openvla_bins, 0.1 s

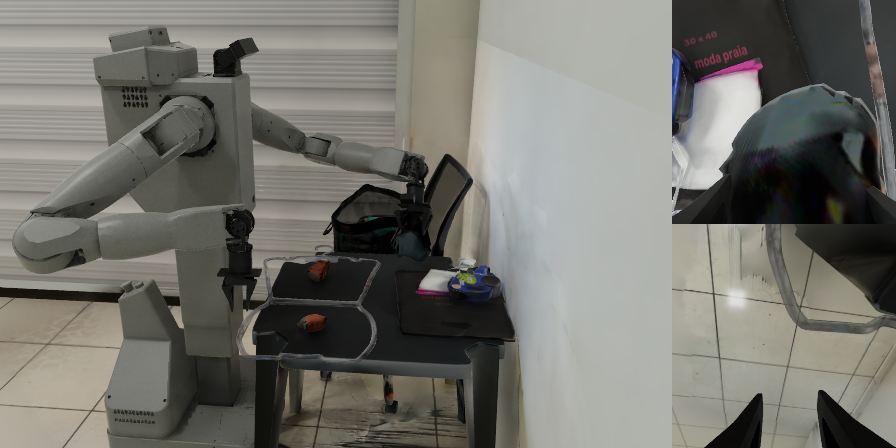R -239 205 1467, -3 99 16, 100 2 4, 33. L 246 25 1897, -10 98 -18, -93 -3 37, 68. Camera 830, 0 -94 -34

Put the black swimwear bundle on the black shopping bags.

128 128 128 128 128 128 96 130 137 114 129 128 127 164
